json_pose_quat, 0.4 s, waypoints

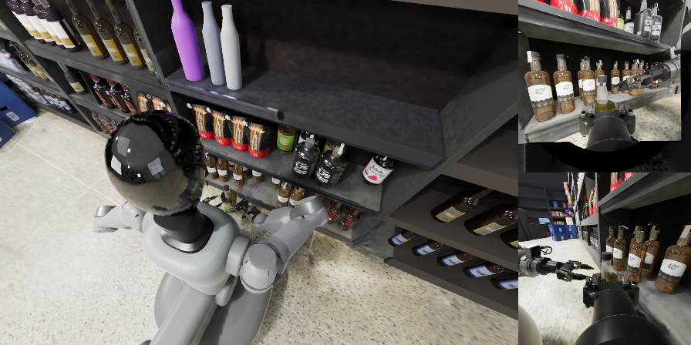R 395 156 243, 37 88 -31, 92 -39 0, 58. L 359 238 209, 88 -45 -15, -46 -89 0, 60. Camera -107 -260 1367, 54 25 -80, 42 -91 0
{"right": {"position": [0.395, 0.156, 0.243], "rotation": [0.325, -0.675, -0.444, -0.491], "gripper": 0.058}, "left": {"position": [0.359, 0.238, 0.209], "rotation": [0.155, 0.737, -0.178, 0.633], "gripper": 0.060}}

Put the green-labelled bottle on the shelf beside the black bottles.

{"right": {"position": [0.421, 0.217, 0.225], "rotation": [0.326, -0.674, -0.445, -0.491]}, "left": {"position": [0.419, 0.216, 0.200], "rotation": [0.154, 0.737, -0.176, 0.634]}}
